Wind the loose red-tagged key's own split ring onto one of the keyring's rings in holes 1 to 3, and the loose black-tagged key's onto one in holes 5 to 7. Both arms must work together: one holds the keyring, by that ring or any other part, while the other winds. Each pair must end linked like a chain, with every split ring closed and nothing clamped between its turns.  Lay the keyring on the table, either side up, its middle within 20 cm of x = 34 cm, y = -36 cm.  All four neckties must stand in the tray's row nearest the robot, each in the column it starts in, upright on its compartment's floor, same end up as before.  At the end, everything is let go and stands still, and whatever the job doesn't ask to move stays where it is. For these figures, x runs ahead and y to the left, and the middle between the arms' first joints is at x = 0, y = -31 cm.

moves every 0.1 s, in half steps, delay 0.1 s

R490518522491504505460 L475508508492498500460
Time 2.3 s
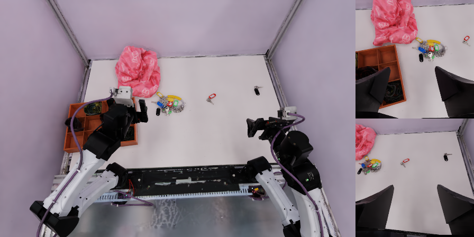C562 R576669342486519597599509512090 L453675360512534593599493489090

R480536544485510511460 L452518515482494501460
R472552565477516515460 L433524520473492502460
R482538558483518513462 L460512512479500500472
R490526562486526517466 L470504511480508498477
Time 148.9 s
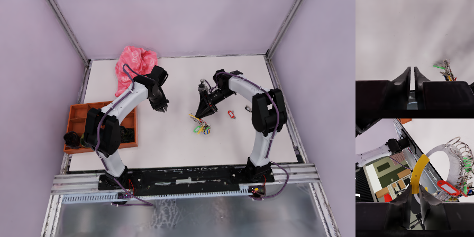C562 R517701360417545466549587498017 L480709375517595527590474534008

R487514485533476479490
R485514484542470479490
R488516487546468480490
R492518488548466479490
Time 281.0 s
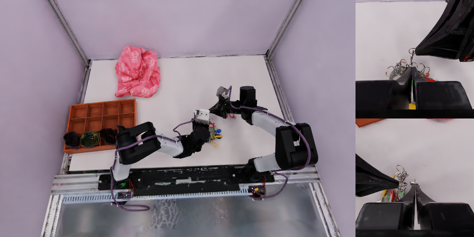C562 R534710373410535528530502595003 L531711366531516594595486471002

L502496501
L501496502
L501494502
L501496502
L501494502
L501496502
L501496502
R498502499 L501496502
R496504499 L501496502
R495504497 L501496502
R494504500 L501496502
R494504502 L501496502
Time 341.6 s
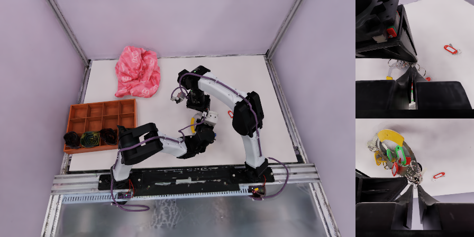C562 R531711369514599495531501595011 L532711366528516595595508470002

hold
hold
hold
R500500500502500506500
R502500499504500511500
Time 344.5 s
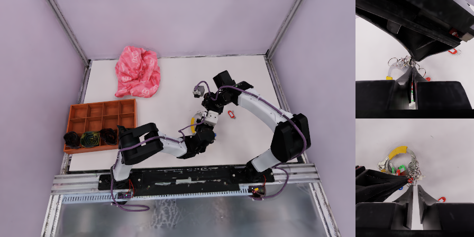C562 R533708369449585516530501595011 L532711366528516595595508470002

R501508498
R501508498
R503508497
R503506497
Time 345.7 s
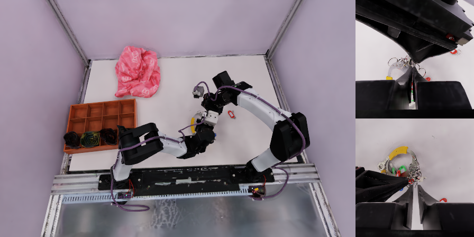C562 R533710369450585514530502595012 L532711366528516595595508470002

R500500500508500519500
R498494501510500526500
R493482504514498533500
R488476508520498538500
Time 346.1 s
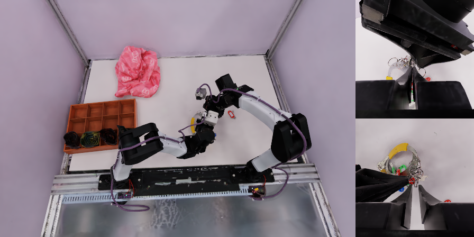C562 R535713367445582515532505595015 L532711366528516595595508470002

R485476507521496542500
R485478507521496542500
R483474507522494544500
R482472510522494544500
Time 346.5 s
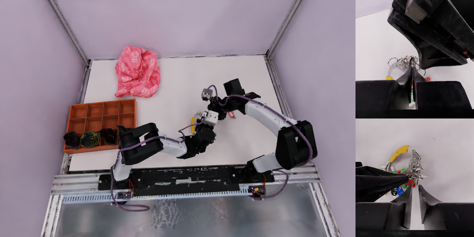C562 R535714367433571520533505594015 L532711366528516595595508470002

R482472510521494542500
R481470508521494540500
R483470507519496536500
R485470507519496534500
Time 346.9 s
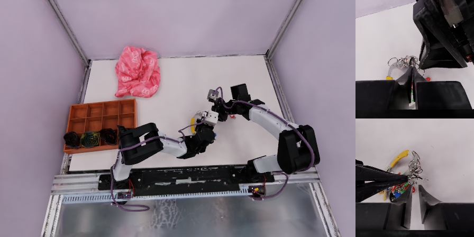C562 R535714367422559523532505595015 L532711366528516595595508470002

R485468507516496526500
R485470507512496519500
R487470506510496514500
R489474504509496510500
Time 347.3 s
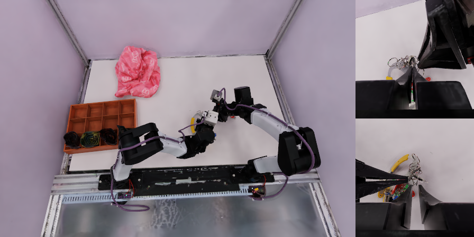C562 R534713368418552525531504595015 L532711366528516595595508470002

R492478502509498508500
R494480500506498506500
R496484499506498505500
R498492499
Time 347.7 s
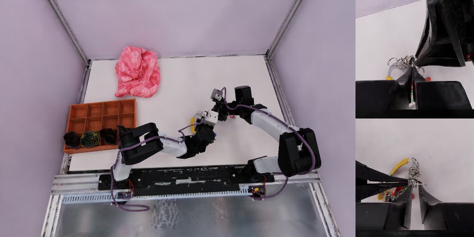C562 R533710368416548526530501595015 L532711366528516595595508470002

hold
R499504498
R501504498
R501504498
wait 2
R500502500498508501500
R501502502498514501500
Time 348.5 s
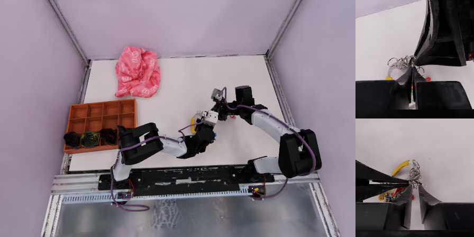C562 R533710368416548525530502595015 L532711366528516595595508470002

R501502502500520500500
R501498510503524497500
R500494513503526497500
R498494515503528497500
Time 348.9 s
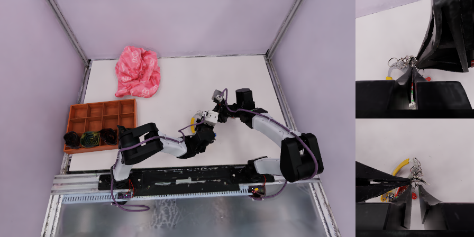C562 R533711367418548532538503593015 L532711366528516595595508470002

R501496516504522499500
R501496516504516499500
R500496515504510499500
R500496515506508498500
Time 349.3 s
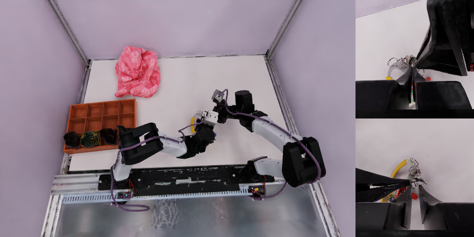C562 R533711368421548537545504589015 L532711366528516595595508470002

R499498511505506496500
R499498511505504496500
R500496508
R502496508
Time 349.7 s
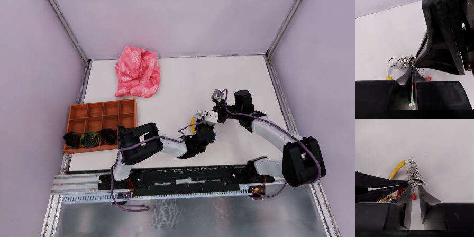C562 R533711368422548539546503589015 L532711366528516595595508470002

R502496506
R499496504
R499496502
R498496501
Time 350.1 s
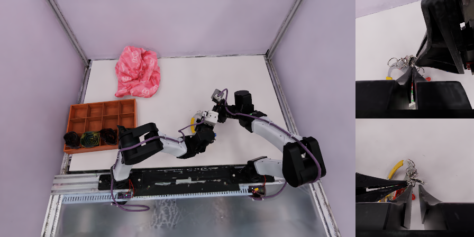C562 R534711369423549540547502588015 L532711366528516595595508470002

R498496501
R498496501
R498496501
R498496501
R498496501
R498496501
R498496501
R498496501501500502485
R499496502501500502485
R499496502501500502491
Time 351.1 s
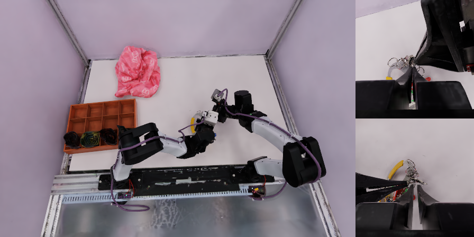C562 R533711369422549540547502588004 L532711366528516595595508470002

R501496502
R501496502
R501496502
R501496502
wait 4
R499498502498498492497
R499498502494498487497
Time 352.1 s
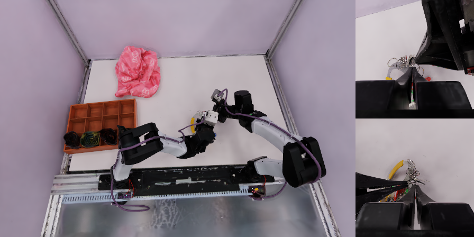C562 R533711369422548540547502588003 L532711366528516595595508470002

R499498502489498478497
R501502502487498471497
R499504502485496465497 L499506498
R501506502484494461497 L499506498
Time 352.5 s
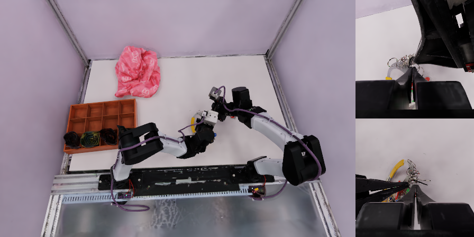C562 R533709369427558536547503588003 L532710366528514595596506471002

R502506501483494459497 L499506498
R504506499483494457497 L499506498
R506506498483494457497 L501506498
R506506498483494457497 L501506498
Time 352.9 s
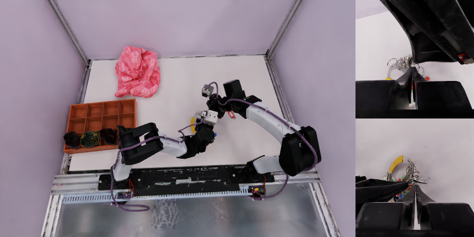C562 R532709369439574528545503589003 L532710366527514595596506472002

R506506498483494459497 L501506498
R508506498486496460497 L501506498
R508506498487496464497 L501506498
R510504497489496466497 L502504499
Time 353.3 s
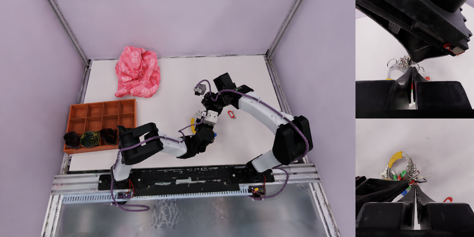C562 R531709369452585521544503590003 L531710366527515595596507472002

R510504499492496473497 L502504499
R512504498494496481497
R512504498498498488497
R511504501500498492497
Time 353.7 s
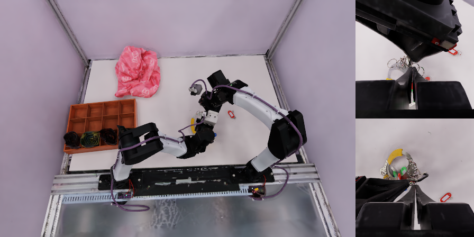C562 R532710369458589517543503590003 L532711366528515595595507471002

R509504501500498492497
R507502502501498491497
R507502504502498493497
R506504505501498496497
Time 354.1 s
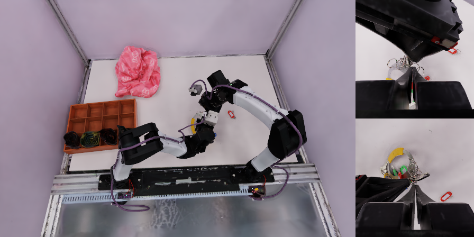C562 R532709368459590517543503590003 L532711366529516594595508470002

R505504503
R505504503
R502502501
R502502501
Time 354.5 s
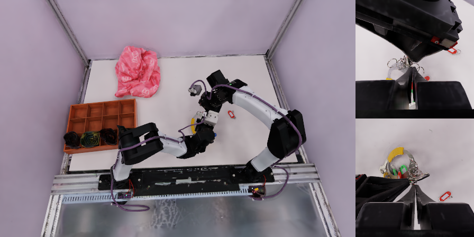C562 R532709368459590516542502591003 L532711366529516594595508470002

R502504501
R502502501
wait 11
R501502502498500492497
R501502502493498485497
R501500502490498476497
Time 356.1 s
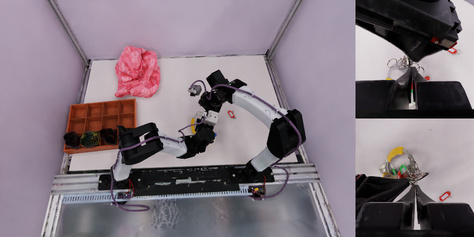C562 R532710369462591515541503591003 L532711366528516595595508470002

R502498501489498472497
R506498498488498468497
R510498497488498466497 L503498497
R509498495486500462497 L505498496
